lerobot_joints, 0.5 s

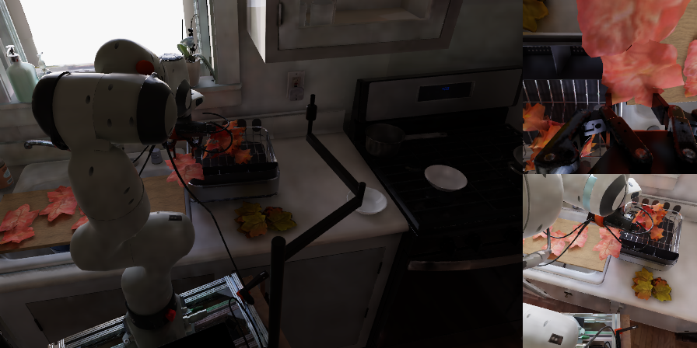R joints -14 -17 -15 -144 -3 134 -8, 407 -224 210, 12 -3 -99, 30 95 1, 53. Camera -635 10 936, 71 -35 -61, -44 -90 1
{"j1.pos": -14.5, "j2.pos": -17.3, "j3.pos": -14.9, "j4.pos": -143.7, "j5.pos": -2.9, "j6.pos": 133.9, "j7.pos": -8.4, "grip.pos": 61}

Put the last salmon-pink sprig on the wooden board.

{"j1.pos": -9.0, "j2.pos": -6.2, "j3.pos": -9.6, "j4.pos": -147.7, "j5.pos": -0.1, "j6.pos": 151.2, "j7.pos": 3.9, "grip.pos": 47}
